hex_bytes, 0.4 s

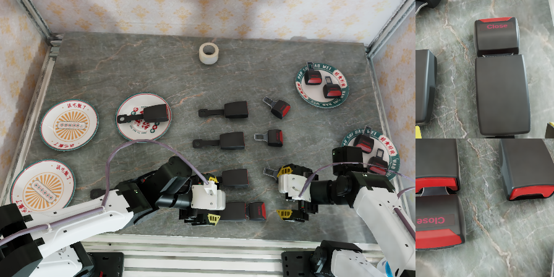R 212 761 172, -69 71 13, 9 -10 99, 86. L 37 752 151, 79 61 3, -1 6 -100, 69. Camera 839, 2 92 40, 100 -2 0

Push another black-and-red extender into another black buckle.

5B4AE665260C7CBA3715D8CD40B8F390382075F44D
